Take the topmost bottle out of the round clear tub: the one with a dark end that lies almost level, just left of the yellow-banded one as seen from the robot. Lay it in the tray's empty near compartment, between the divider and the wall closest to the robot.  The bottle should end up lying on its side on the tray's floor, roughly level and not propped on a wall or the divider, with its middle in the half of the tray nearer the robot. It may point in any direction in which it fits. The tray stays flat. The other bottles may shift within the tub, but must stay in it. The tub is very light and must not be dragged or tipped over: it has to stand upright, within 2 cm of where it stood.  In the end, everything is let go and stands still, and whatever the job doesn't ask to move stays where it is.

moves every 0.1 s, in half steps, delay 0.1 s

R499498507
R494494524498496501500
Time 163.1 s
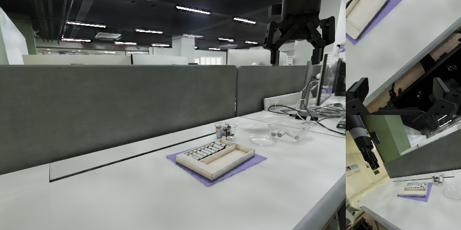C513 R571495363500600497599499486085

R490490551497492503500
R485486581495488504500
R484488610494486507500
R482492637492482507500
R483504660491480510500
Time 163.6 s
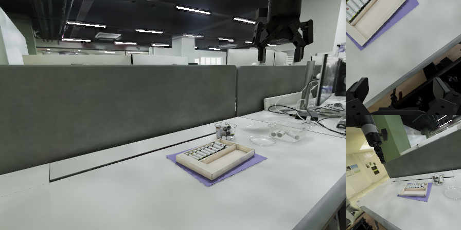C513 R568493379498600494600502494085

R484518679489478511500
R487536693490478513500
R490556700490476513500
R496578704493476514500
R502598702493476516500
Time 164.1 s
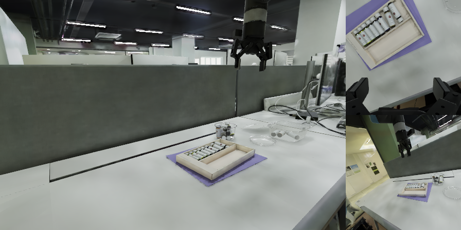C513 R565501425490598486598512513085

R508616695493476516500
R512630680493476516500
R516642662493478516500
R520644641495482515500
R521640621495484515500
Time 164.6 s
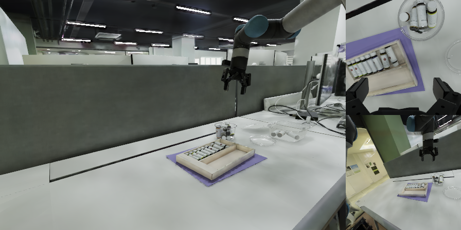C513 R567525461482596480593523528085

R521630599496486512500
R518614577497488510500
R515588552499490507500
R509556529498494505500
R506528510
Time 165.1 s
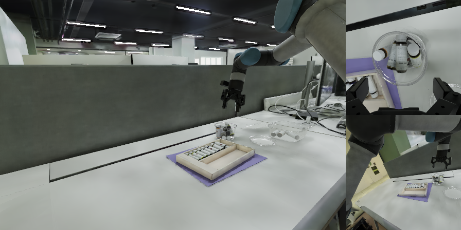C513 R570549481476594477588531536085

R504512500
R504506499
R502506499
R502504499
hold
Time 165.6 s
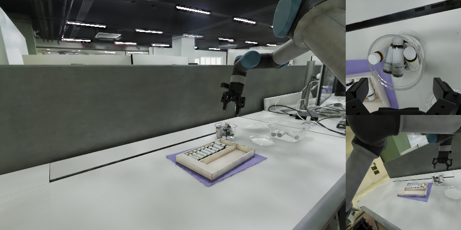C513 R571552482476594476587532537085

hold
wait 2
R495508498500500500460
R490514496500500500460
R485516495500502500460
R485514495500502500462
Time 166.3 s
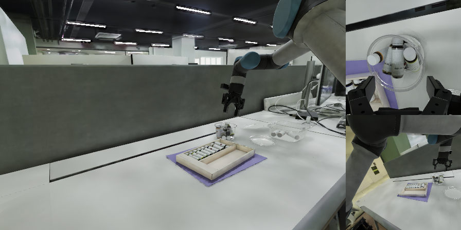C513 R570553481475594476587532536060

R486514497500502500477
R486514497500500500487
R488510496
R491510495
R493510494
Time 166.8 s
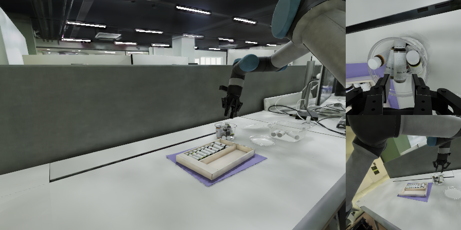C513 R568556481475594476588532536030

R493510494
R493510494
R493508494
R494506496
R494504496
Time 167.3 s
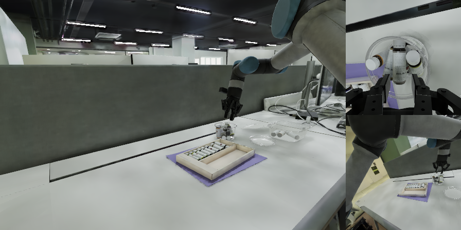C513 R568558480475594476588532536030

R494502496
R494502496
R494502496
R494500496
R494502496
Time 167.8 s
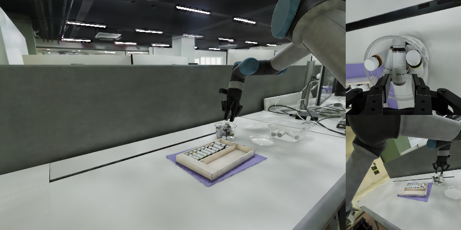C513 R568560479475594476588532536030

R494500496
R495498498
R494498496
R495498498
R495500498
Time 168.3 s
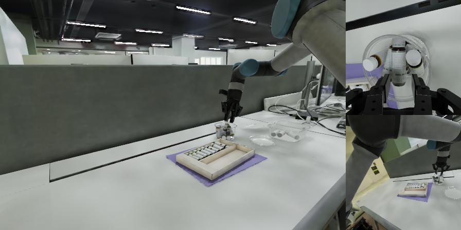C513 R568561478475594476588532536030

R495496498
R495496498
R495496498
R494494500
R496494500
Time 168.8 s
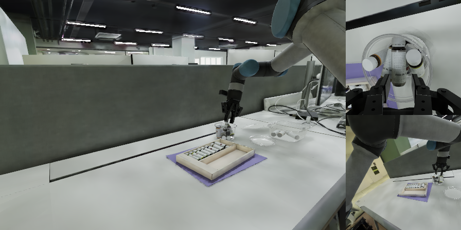C513 R567561478475594476588532536030

R496496501
R498496501
hold
hold
hold
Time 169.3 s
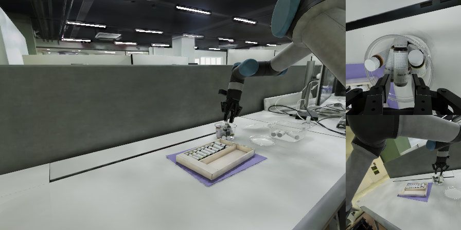C513 R567561478475594476588532536030

hold
R499506496
R498510494
R497514493
R498512494
R497512493
R498510494
R498508494
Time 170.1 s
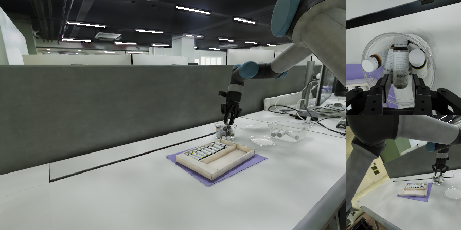C513 R566563477475594476588532536030

R499506496
R499506496
R499504496
R499504496
R499506496
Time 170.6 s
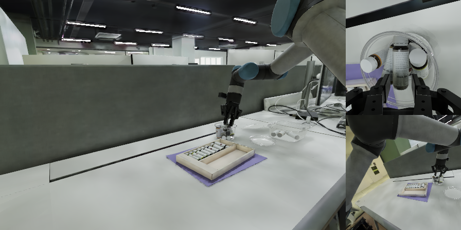C513 R566565476475594476588532536030

R499506498
R499506498
R499506496
R499506496
R499506496
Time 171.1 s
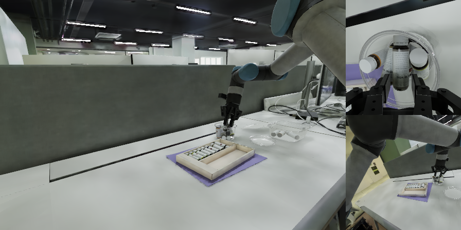C513 R566566475475594476588532536030

R499506498
R499506496
R499506496
R499508496
R499506498
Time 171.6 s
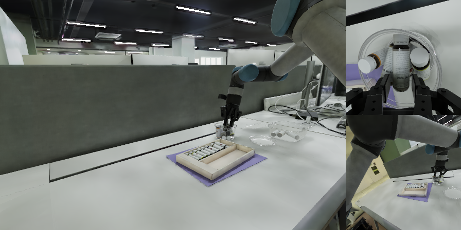C513 R565567475475594476588532536030

R499504498
R499504498
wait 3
R500502500500500500470
R500502500500500500470
R502502499500500500472
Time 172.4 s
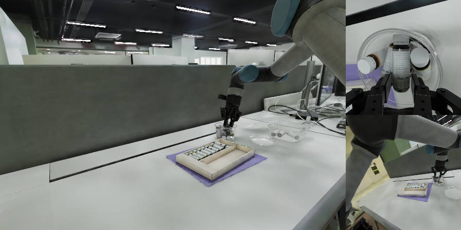C513 R565567475475594476588532536022

R501500497500500500478
R502500499500500500478
R502500499500500500478
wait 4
R502488499
R501476497
R503446497
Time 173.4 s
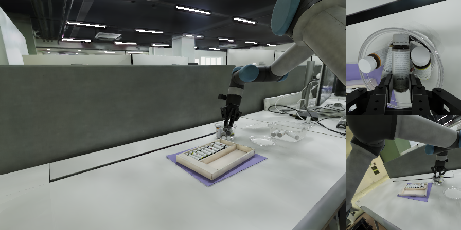C513 R565566474475594476588532536022

R505426496
R506402493
R508396493
R507426495
R506464500
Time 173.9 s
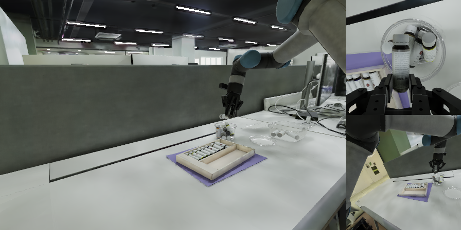C513 R566548472475594476588532536022

R503494503
R503494503
R503494503
R503498501
hold
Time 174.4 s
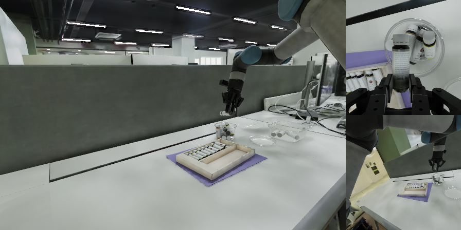C513 R566547472475594476588532536022

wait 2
R499500498499502498490
R495502493499506496490
R488508486500510494490
R477512475499516492490
R469518467497522488490
R464520459496528484490
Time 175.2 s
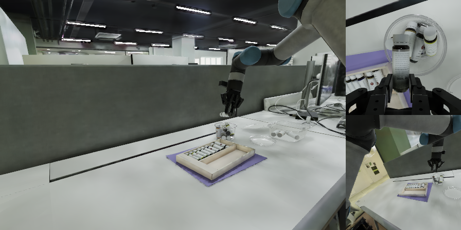C513 R564549469478595478592528527022

R460524449497532482490
R458524439499534481490
R456526434501538480490
R456528427503542480490
R457528420503546480490
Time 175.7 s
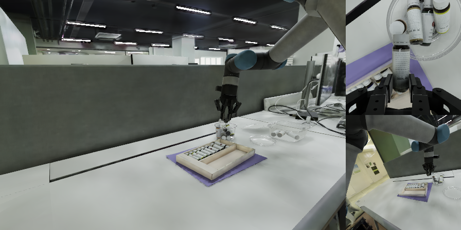C513 R556554458485597481599515503022

R459528415503546481490
R462528412506548483490
R465528408508548482490
R468526405508548484490
R473524405509546485490
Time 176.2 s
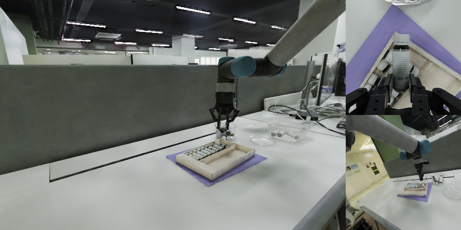C513 R549560439495599489594502467022

R478522408510546487490
R481520411511544489490
R485518415510542492490
R489516420510538494490
R492514428509534494490
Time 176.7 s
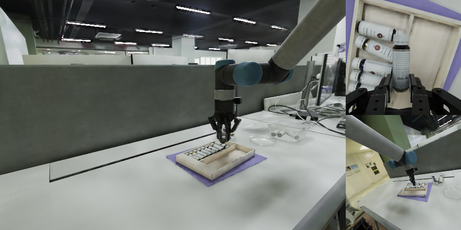C513 R545565418501600499576498435022

R494512438509530494490
R496510448507524497490
R498508462506518498490
R498504475502510499490
R497502488
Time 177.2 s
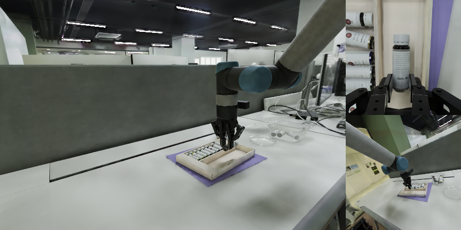C513 R544567408504600503564500423022

R497502493
R498502494
R498502494
hold
hold
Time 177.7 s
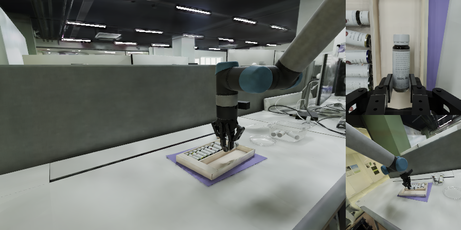C513 R544567407504600503563500422022

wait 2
R498510501
R499518503
R499524503
R498522501500498500490
R498522501
R500520500
R500518500
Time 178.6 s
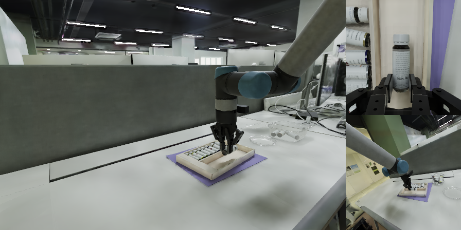C513 R543571407504600503563500423022

R500514500
R500514500
R503514501
R502514499
R502514499
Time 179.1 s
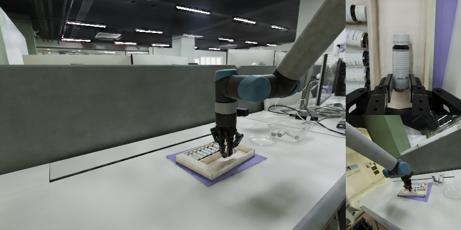C513 R543573407504600503563500423022

R500512500
R501512502
R500510500
R501508502
R502508499
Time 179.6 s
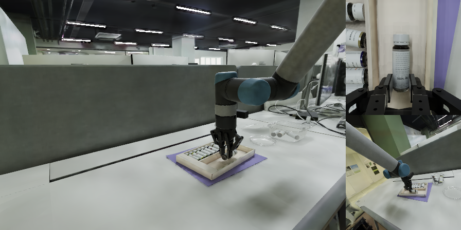C513 R543575407504600503563500423022

R503508501
R503510501
R501508502
R501508502
R501508502
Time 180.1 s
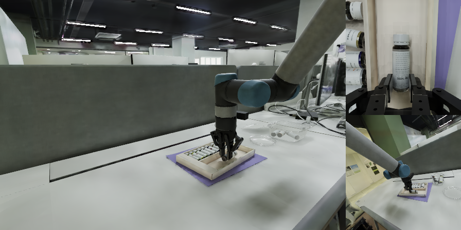C513 R543577407504600503563500423022

R501510502
R501508502
R503508501
R503506501
R503506501
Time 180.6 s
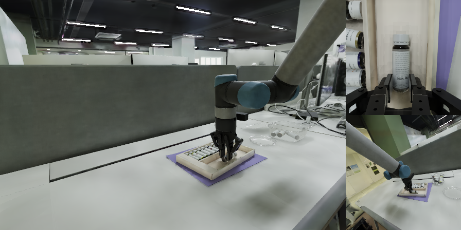C513 R543578407504600503563500423022

hold
hold
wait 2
R500502500500498500514
R500502500500498500509
R500500500500498500509
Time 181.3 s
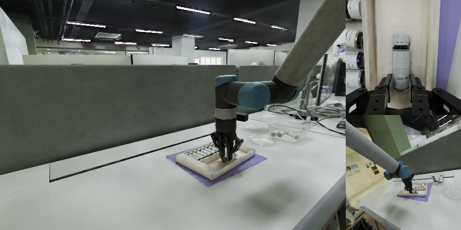C513 R543578407504600503564500423025

hold
hold
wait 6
R500472500
R500444500
R501414502500500500534
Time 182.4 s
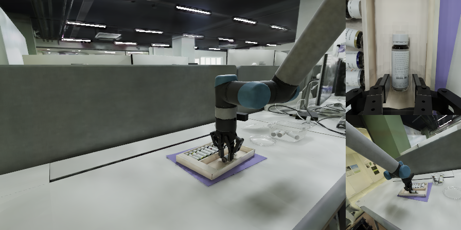C513 R544576407504600503564499423031

R499406503500500500534
R499408503502502499540
R499412503502502499540
R499446503503500501528
R499472503501500502516
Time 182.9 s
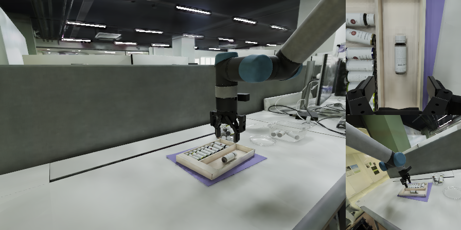C513 R544558407505600503564499423075

R499496503
R498496501
hold
hold
hold
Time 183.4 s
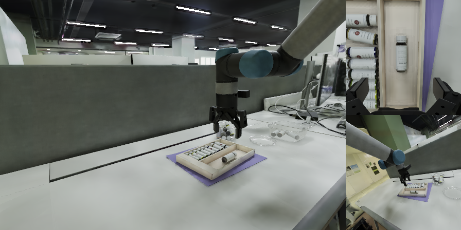C513 R544556407504600503564500423085

hold
hold
hold
hold
hold
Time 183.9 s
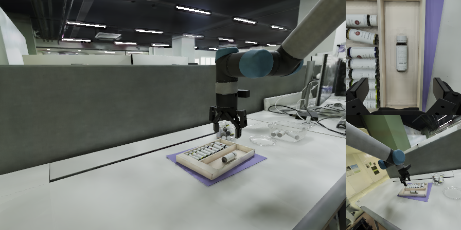C513 R544556407504600503564500423085

hold
hold
hold
hold
hold
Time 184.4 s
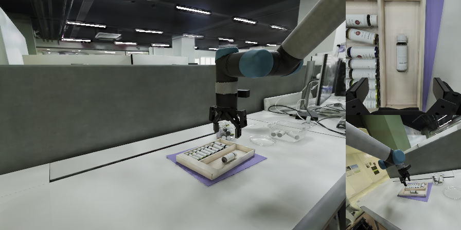C513 R543556407504600503564500423085

done
